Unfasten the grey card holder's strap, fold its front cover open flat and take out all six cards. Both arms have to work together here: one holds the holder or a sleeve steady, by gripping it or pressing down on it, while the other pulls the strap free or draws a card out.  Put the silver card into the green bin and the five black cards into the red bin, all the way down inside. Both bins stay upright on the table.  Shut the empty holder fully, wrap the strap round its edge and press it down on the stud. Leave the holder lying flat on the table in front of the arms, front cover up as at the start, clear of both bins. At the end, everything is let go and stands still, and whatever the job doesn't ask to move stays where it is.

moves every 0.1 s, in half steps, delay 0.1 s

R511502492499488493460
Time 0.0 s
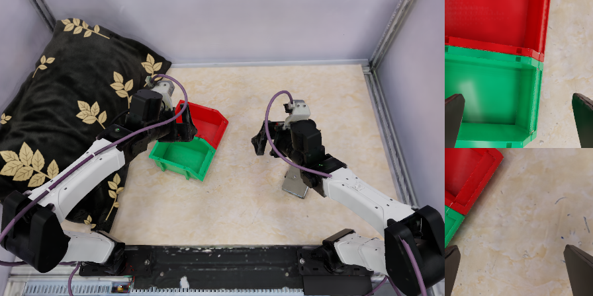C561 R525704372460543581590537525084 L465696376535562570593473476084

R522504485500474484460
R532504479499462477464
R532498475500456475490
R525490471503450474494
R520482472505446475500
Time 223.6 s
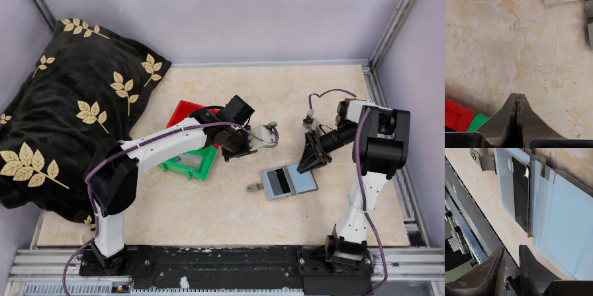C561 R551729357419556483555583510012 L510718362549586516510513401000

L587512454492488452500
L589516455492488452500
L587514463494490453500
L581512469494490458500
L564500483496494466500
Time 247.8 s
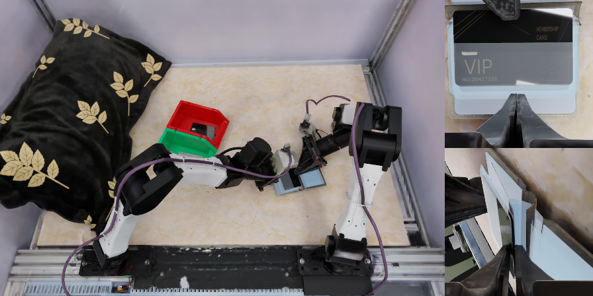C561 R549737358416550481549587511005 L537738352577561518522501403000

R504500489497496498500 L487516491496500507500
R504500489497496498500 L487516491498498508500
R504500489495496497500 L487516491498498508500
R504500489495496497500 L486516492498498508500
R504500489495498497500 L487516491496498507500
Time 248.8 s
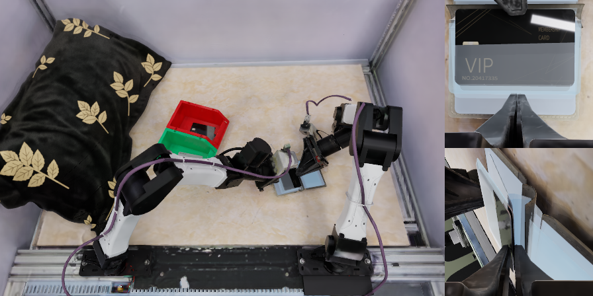C561 R551737357416551478549586510005 L538738352577561518522501403000

L489514491496498507500
L489514491498500508500
L486516492497500510500
L487516491495500509500
L487514491495498509500
L488514493496498507500
L489514491496498507500
L489514491498500508500
R500500504 L487514491496500507500
R500500504 L487516491495500509500
R504500505503502499507 L487516491495498509500
R508500507 L486514492495498509500
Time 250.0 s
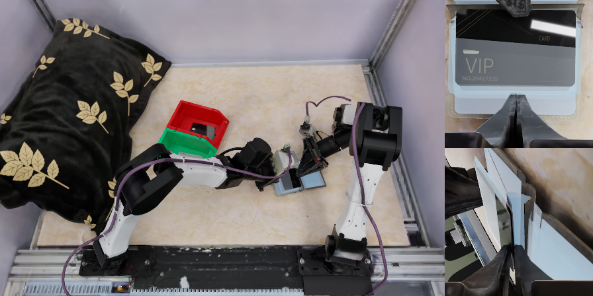C561 R550737357416550478549586509005 L538738352577561518522501403000

R512498507503506499500 L489514491496498507500
R514498508504506500500 L488514493498500508500
R514498508504506500500 L489514491498500508500
R514500508 L487516491495500509500
R512500507 L487516491495498509500
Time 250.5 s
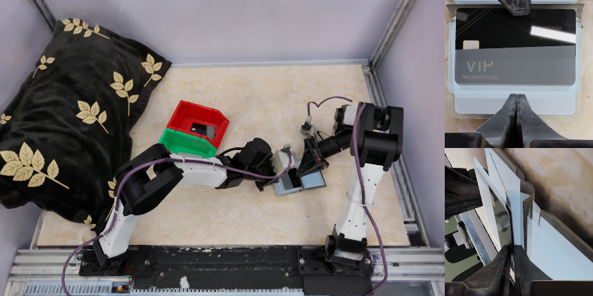C561 R551737357415549479549587508004 L538738352577561518522501403000

R512500507 L487514491495498509500
R512500507 L489514491496498507500
R512500507 L488514493498500508500
R510500506 L488514493498500508500
R509500505 L487514491495500509500
R506500506 L487514491495500509500
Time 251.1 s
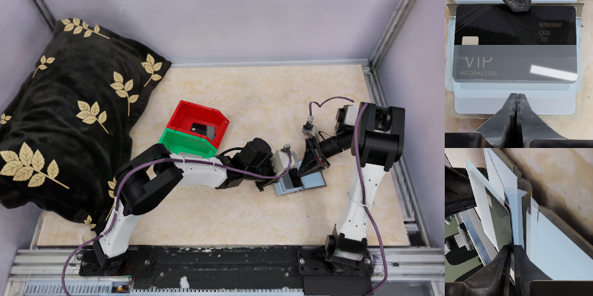C561 R552737357415549481549587507003 L538738352577561518522501403000

R503500504 L488514493496498507500
L488512493496500507500
L488512493496500507500
R498498503503498499507 L489512491496500507500
L489514491496500507500
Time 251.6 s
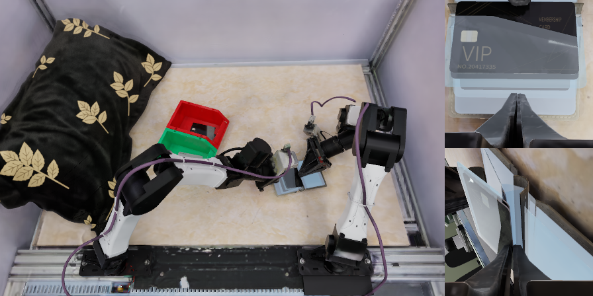C561 R553737357416550481550586508003 L538738352577561518522501403000

L488514493496500507500
L489512491496500507500
L488514493496500507500
L488512493496500507500
L488512493496500507500
R496498503500498500514 L489512491496500507500
R493496501502496501511 L489512491496500507500
R493496501500498500508 L488514493496500507500
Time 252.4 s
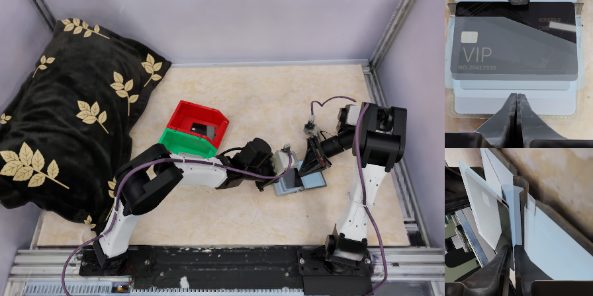C561 R552736357416550481550586508014 L538738352577561518522501403000

R496500500 L488514493496500507500
L488512493496500507500
L489514491496500507500
L489512491496500507500
L489514491496500507500
L488514493496500507500
L488514493496500507500
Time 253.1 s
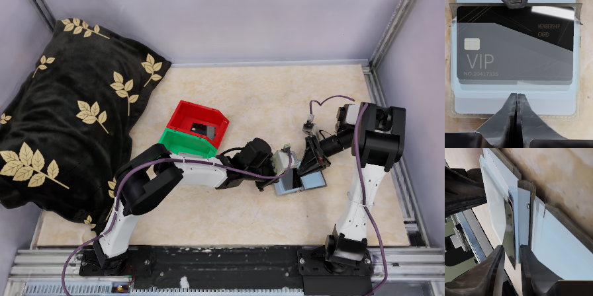C561 R552736358416551481550586510014 L538738352577561518522501403000

L489512491496500507500
L489514491496500507500
L488512493496500507500
L488514493496500507500
L488514493496500507500
L488512493496500507500
L488512493496500507500
R497500498500498500500 L488512493496500507500
R494502499 L488514493496500507500
R491504500500496500500 L488514493496500507500
R489504499500494500500 L488512493496500507500
R493504501 L488512493496500507500
R496504500 L488514493496500507500
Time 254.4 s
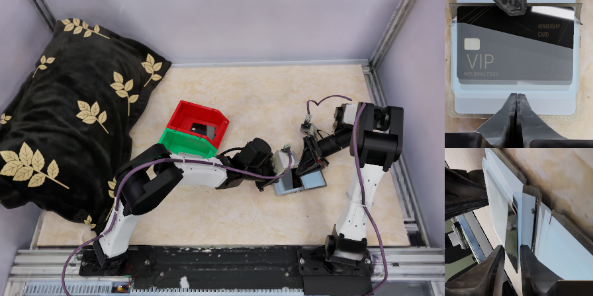C561 R550736357416551479550586511014 L538738352577561518522501403000

L489514491496500507500
R501504503 L488514493496500507500
R501504503 L488514493496500507500
R501504503 L489512491496500507500
L489512491496500507500
L488514493496500507500
L488514493496500507500
R501504498 L488514493496500507500
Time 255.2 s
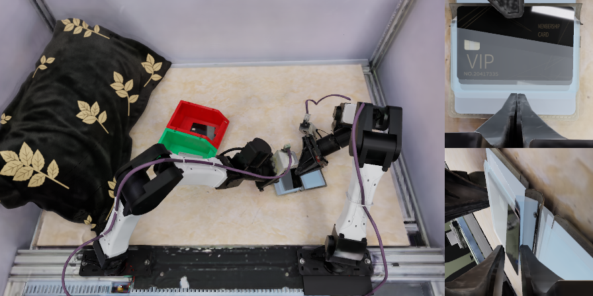C561 R550736358417551479550586512014 L538738352577561518522501403000

R499504497 L489512491496500507500
R499504497 L488512493496500507500
R499504497 L488512493496500507500
R499504497 L488514493496500507500
R499504497 L488512493496500507500
L488514493496500507500
L488514493496500507500
L489512491496500507500
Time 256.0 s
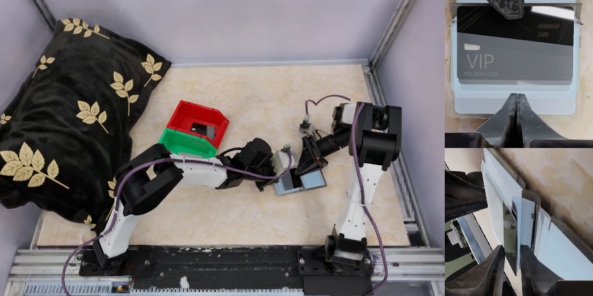C561 R550737358417551479550586511014 L538738352577561518522501403000

L488512493496500507500
R501498498500500500495 L488514493496500507500
R501498498500500500495 L488512493496500507500
R501498498500500500495 L488514493496500507500
R500498500499500502495 L488512493496500507500
R500498500499500502495 L488512493496500507500
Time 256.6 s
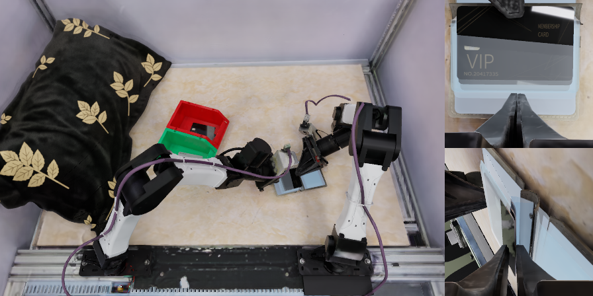C561 R550737358417552479550586512004 L538738352577561518522501403000

R498496499 L488514493496500507500
R498496499 L489514491496500507500
R498496499 L488514493496500507500
R498496499499502502507 L488512493496500507500
R498496499 L488512493496500507500
R498496499 L488512493496500507500
R498496499 L489514491496500507500
R498496499 L489512491496500507500
R498496499 L488514493496500507500
R498496499 L488514493496500507500
R498496499 L489514491496500507500
R498496499 L488512493496500507500
R498496499 L488514493496500507500
R497496498 L488514493496500507500
R497498498 L488514493496500507500
R498498499 L488512493496500507500
R504496500 L489512491496500507500
R509494500500506500500 L489512491496500507500
R513494501500508500500 L488514493496500507500
R519492503500510500500 L488512493496500507500
R523492504503510499500 L488512493496500507500
R528492507504510497500 L488512493496500507500
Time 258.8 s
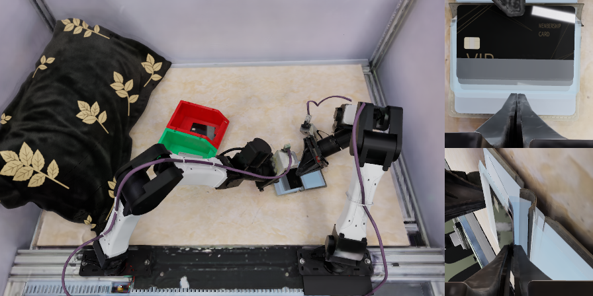C561 R551737358415549480548587509004 L538738352577561518522501403000

R527494506503508495500 L488514493496500507500
R527494506504504493500 L488514493496500507500
R522496505504502493500 L488514493496500507500
R515498506507500492500 L488514493496500507500
R512500507508498493500 L488512493496500507500
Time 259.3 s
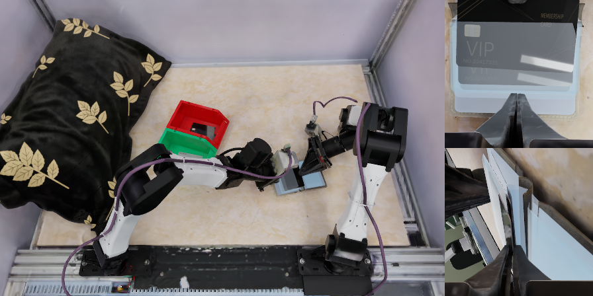C561 R553736357414548483547588505003 L538738352577561518522501403000

R512500507508498493500 L488512493496500507500
R512502507507498492500 L488512493496500507500
R511504504507498492500 L488512493496500507500
R510506503506498494500 L488512493496500507500
R507508504505498496500 L488512493496500507500
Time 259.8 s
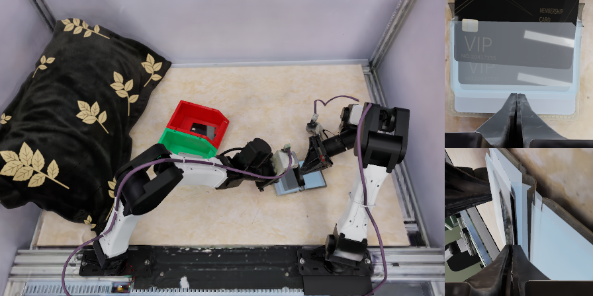C561 R553735358415549484549587507002 L538738352577561518522501403000

R505510503 L488512493496500507500
R503510502 L488512493496500507500
R503510502 L488512493496500507500
R503508502 L488512493496500507500
R503508502 L488512493496500507500
R502506501 L488512493496500507500
R502506501 L488512493496500507500
R502506501 L488512493496500507500
R502504501 L488512493496500507500
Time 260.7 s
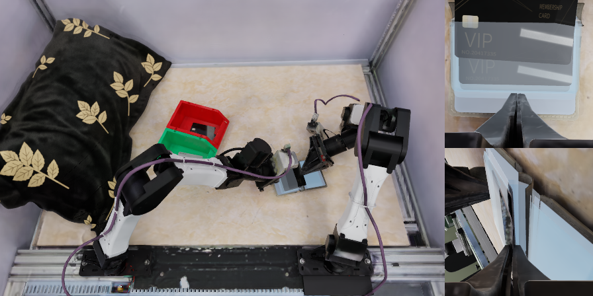C561 R554735358415551484550586509002 L538738352577561518522501403000

R502504501 L488512493496500507500
L488512493496500507500
L488512493496498507500
L488512493496500507500
L488512493496500507500
L488512493496500507500
L488512493496500507500
L488512493496500507500
L488512493496500507500
R499502502500500500514 L488512493496500507500
R497502501500500500508 L488512493496500507500
R498500499497500501505 L488512493496500507500
R495496497 L488512493496500507500
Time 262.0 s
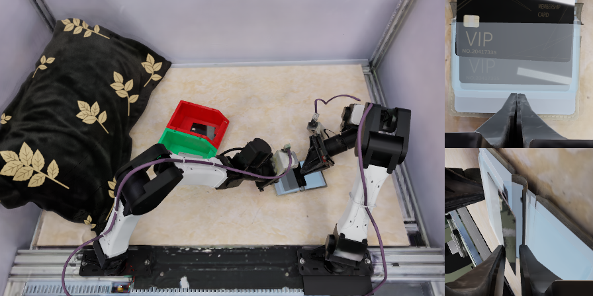C561 R555737359416552485551585511011 L538738352577561518522501403000

R496494495 L488512493496500507500
R496492495 L488512493496500507500
R496492495 L488512493496498507500
R490492494496498503500 L488512493496500507500
R483492493496496503500 L488512493496500507500
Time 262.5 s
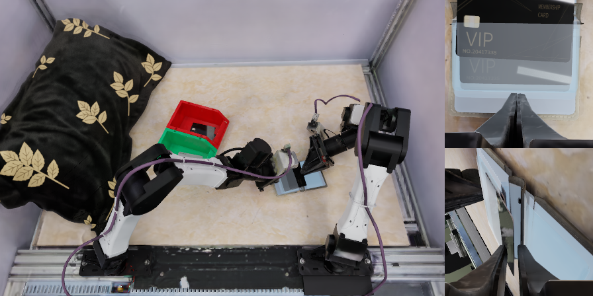C561 R555737359416552485551585510010 L538738352577561518522501403000

R482494495496494503500 L488512493496500507500
R485494494 L488512493496500507500
R487494495 L488512493496500507500
R490494497 L488512493496500507500
R490494497 L488512493496500507500
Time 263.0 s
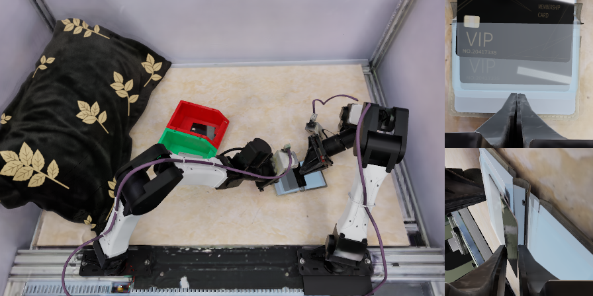C561 R554736358416551483551586510010 L538738352577561518522501403000

R492496498 L488512493496500507500
R493496496 L488512493496500507500
R495496497 L488512493496500507500
R497498498 L488512493496500507500
L488512493496500507500
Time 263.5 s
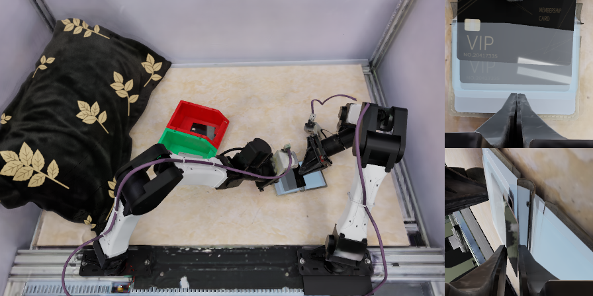C561 R553736358416551482550586510010 L538738352577561518522501403000

L488512493496500507500
L488512493496500507500
L488512493496500507500
L488512493496500507500
L488512493496500507500
L488512493496500507500
R499498502500502500495 L488512493496500507500
R499498502500502500495 L488512493496500507500
R500498500500502500495 L488512493496500507500
R500500500 L488512493496500507500
L488512493496500507500
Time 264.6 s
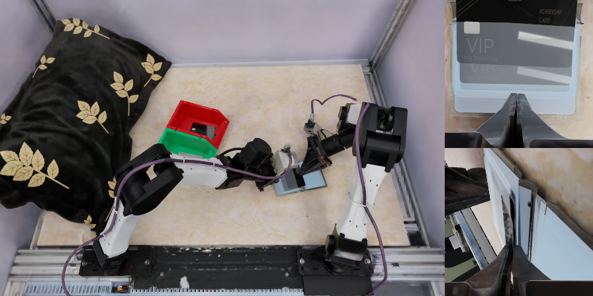C561 R553736358416551482550586510002 L538738352577561518522501403000

L488512493496500507500
R500500500500500500504 L488512493496500507500
L488512493496500507500
L488512493496500507500
L488512493496500507500
L488512493496500507500
L488512493496500507500
L488512493496500507500
L488512493496500507500
L488512493496500507500
L488512493496500507500
L488512493496500507500
L488512493496500507500
L488512493496500507500
R512496502499500502500 L488512493496500507500
R525494505499498506500 L488512493496500507500
R537490507498498508500 L488512493496500507500
R547488510498498508500 L488512493496500507500
R551484507499498506500 L488512493496500507500
R551482507 L488512493496500507500
R544478506 L488512493496500507500
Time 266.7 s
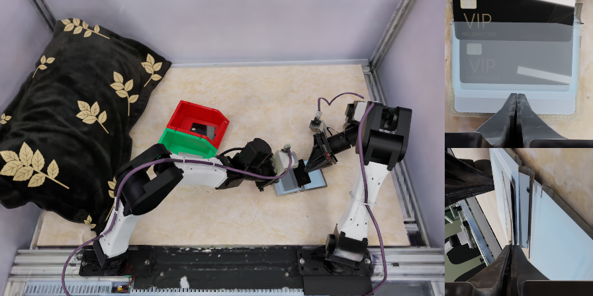C561 R558733360413546482545589508001 L538738352577561518522501403000

R537474502502494497500 L488512493496500507500
R529472498500494496500 L490496494496500507500
R522472494499494493500 L491482495496500507500
R517474494499496493500 L493472496496500507500
R518474496502496492500 L493464496497500505500
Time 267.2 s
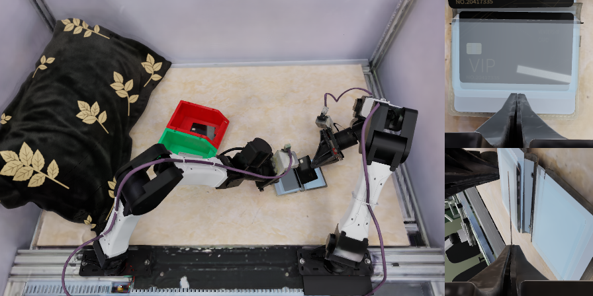C561 R561730361413546481546589508001 L537738352576562518522500403000

R517472498502496492500 L495458497
R518472501504498493500 L498452499
R518474501504498493500 L503446504
R517478502504498493500 L508440507503500495500
R517480502504498493500 L511432509505500491500
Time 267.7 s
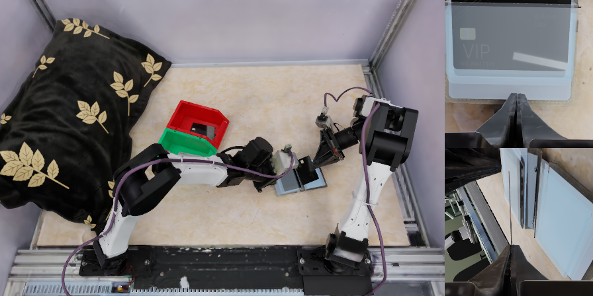C561 R562729360414547480546588508001 L535739351572567516523499403000

R517480502504498493500 L513428509505500491500
R515480502504498493500 L515428510506500490500
R513482501504498493500 L517428511507500488500
R509486500 L518430512508500486500
R505494498 L520428513509500484500
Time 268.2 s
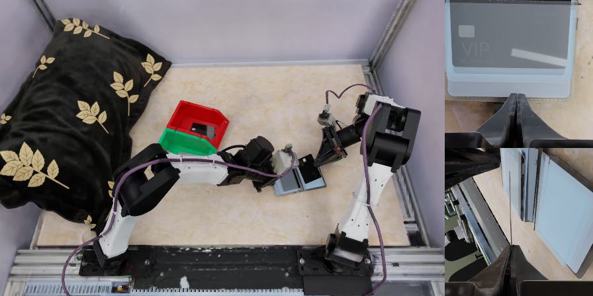C561 R563726361415550481549587511000 L534739350571569515523498403000

L520430513509500484500
R499504497 L520430513509500484500
R498504499 L522432514509500484500
R498504499 L525436516510500483500
R498504499 L532438520511500481500
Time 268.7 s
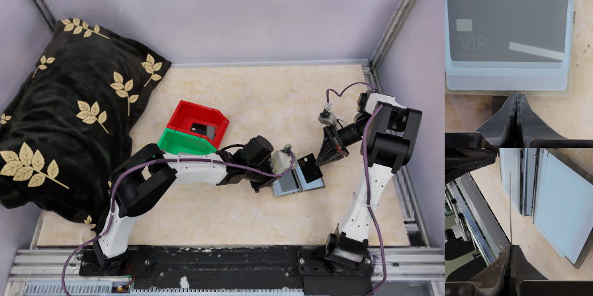C561 R564726361416550480549586511000 L532738349568572514523497403000

R498504499 L536442522512500479500
R498504499 L534450521511500481500
R498504499 L531462519510500483500
R498504499 L524472514508500486500
R498504499 L517482510506500490500
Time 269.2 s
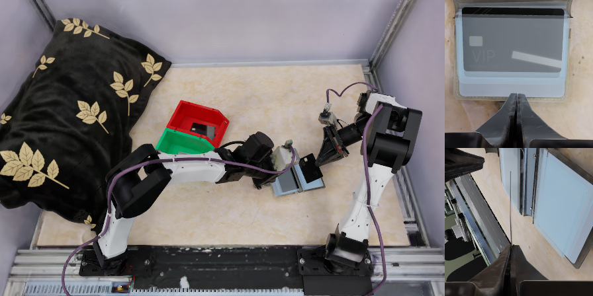C561 R564726361416550480549586511000 L535732351572567516523499403000

R498504499 L512490507504500493500
R498504499 L507494504
R498504499
R498504499
L498504499
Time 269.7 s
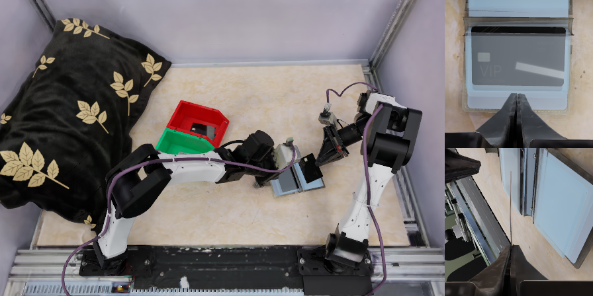C561 R564726360416550480549586511000 L537730352575564518523500403000

L497504498
L497504498
L497504498
L497504498
L497504498
L497504498
L498504499
R492478518513500493504 L496504495510506503500
R484456537526498487500 L492504493523514504500
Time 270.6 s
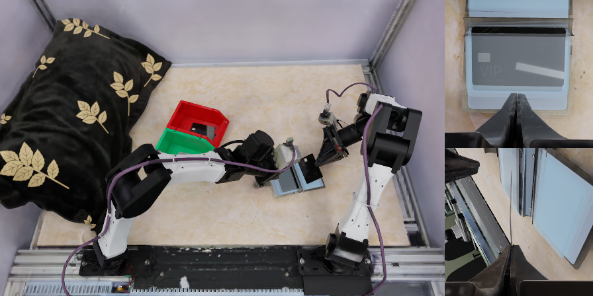C561 R564726361416551480549586511000 L537730352575564518523501403000

R483450539528498486500 L490504492523514504500
R478430552540498481500 L489506491532518504500
R475420562548496479500 L490506492537522504500
R481432558543498480500 L489508496532518504500
R465436559540498481500 L489510496534520505500
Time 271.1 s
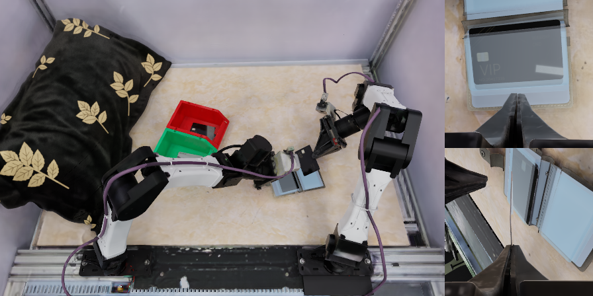C561 R560718367421561489557578525000 L535730350576562519512516402000

R452444558537498482500 L490506497537520504500
R453454552534498484500 L490506497535518503500
R441456552534498484500 L491506495535518503500
R437458552534502484500 L493504496535518503500
R430460553532502483500 L490504497535518503500
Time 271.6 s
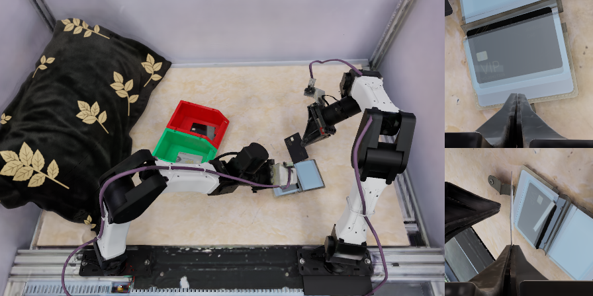C561 R550712373426567495561570536000 L534731349578559521501533406000

R419462551532502483500 L490504497535518503500
R418466548531502485500 L490504497535518503500
R420470549531504485500 L490504497535518503500
R421468552530504487500 L491506495535518503500
R418466553530506487500 L491504495537520504500
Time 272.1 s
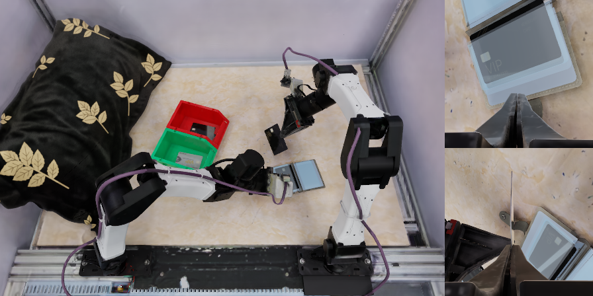C561 R533709377431572501565562545000 L533731348579556523490549413000

R419462556532506488500 L491504495535520503500
R416454561536506488500 L491504495537520504500
R414446569541504488500 L490504494536520501500
R415444572543504489500 L490504492535518503500
R413448571540504490500 L490504492535518503500
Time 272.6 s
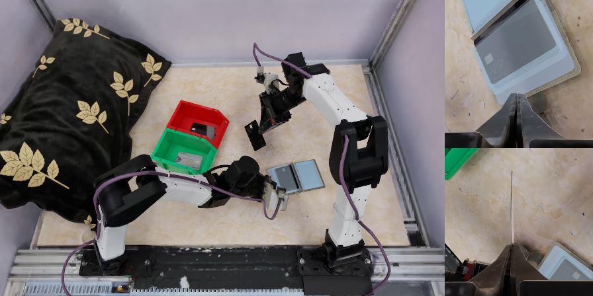C561 R517706381436577507568552551000 L531731347581553523479564426000

R411458570537506491500 L492502493536520501500
R412468568533506491500 L491502495536520501500
R409474569533506491500 L490502494537520502500
R409472569533506491500 L490502492535520503500
R409468569534506492500 L491502491535520503500
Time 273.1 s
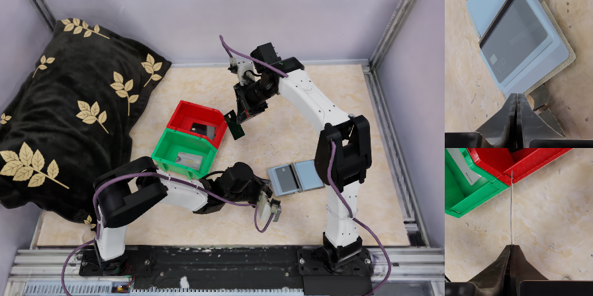C561 R501702387441579515570541558000 L530731346583550524471576442000

R409470566536506493500 L492502489535520503500
R408476563534506492500 L493504487535522503500
R410482560534506492500 L493504487533522502500
R407486561534506492500 L492506486533522502500
R410492555533506491500 L493508484533522502500
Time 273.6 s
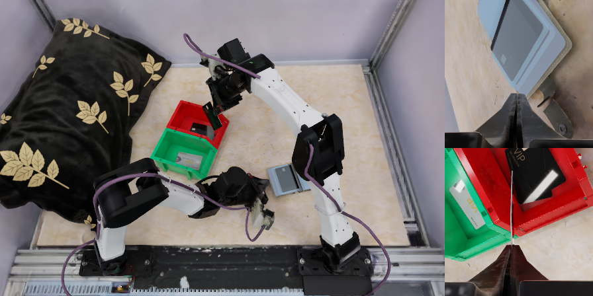C561 R483702394445580525571529564000 L529730346585546524465585462000

R413492555531506490500 L491512484532524504500
R440516542524506493500 L492514482534524505500
R470534529519508495500 L492518482533524507500
R498548517512508495500 L491522484531524506500
R496504528519508503500 L492526486519518506500
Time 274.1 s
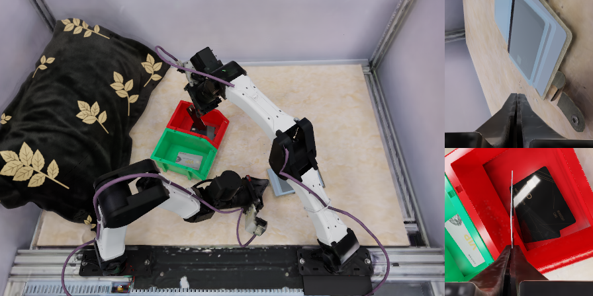C561 R475717395454585525573520565000 L528728344588541523462591484000

R483458543529506514500 L493530487510514506500
R476438548533506518500 L492536489503508506500
R479444543531506517500 L491540488500506509500
R483450539528506515500 L488544489497504510500
R483452539527506513500 L487546491497504510500
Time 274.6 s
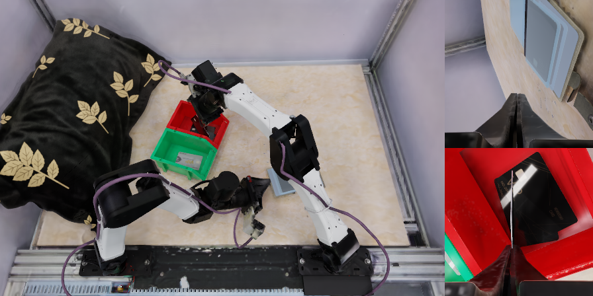C561 R475722396454585527574520565000 L529726344590539522462592492000

R483448539527504513500 L489544491497502510500
R481446538527504513500 L492530493496502507500
R484448537524504514500 L497510496
R485450535525504512500
R485450535524504511500
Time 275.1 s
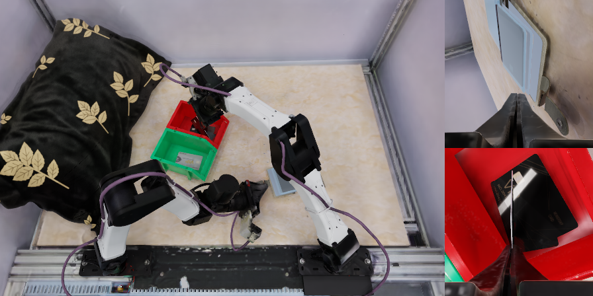C561 R474724396453583528573519565000 L527732342588543519458590491000

R484450532524504511500
R486450533522504510516
R487450532522504510516
R487450532520504509514
R487450532520504509500
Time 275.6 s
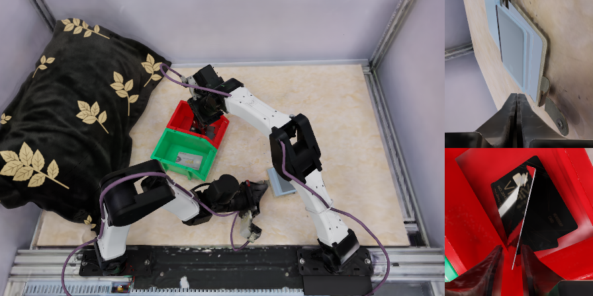C561 R474724397452583530573519565016 L527732342588543519458590491000

R488448530520504509500
R491452525516504509500
R492460518512502507500
R495478509507500504500
R496498503
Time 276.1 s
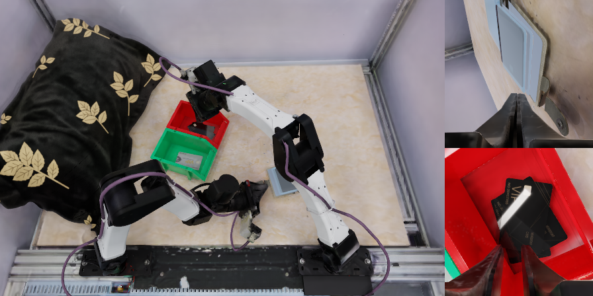C561 R472717401449578538574516566016 L527732342588543519458590491000

R498508499
R499508497
R499508497
R499508497
R499508497
R499508497
R499508497
R501506498
